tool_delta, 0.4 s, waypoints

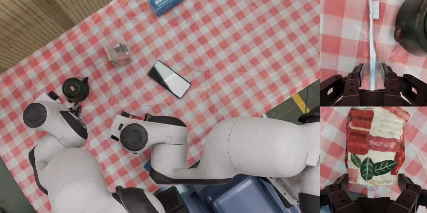R -62 1016 -31, 0 100 0, 40 0 92, 78. L -334 1075 23, 0 100 0, 70 0 72, 30. Camera 1096, 0 100 6, 100 0 0

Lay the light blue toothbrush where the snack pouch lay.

R500500500500500500507 L500500500500500500470
